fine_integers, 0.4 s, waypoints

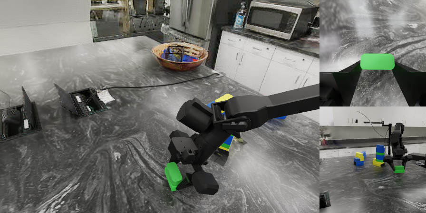R 507 281 40, 35 42 -83, 77 -63 1, 58. Camera 386 575 494, 43 -69 -58, -84 -55 4
50686,28052,4046,-25258,-11983,-7662,5843

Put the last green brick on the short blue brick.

50786,19246,11004,-27720,-7667,-8165,1700
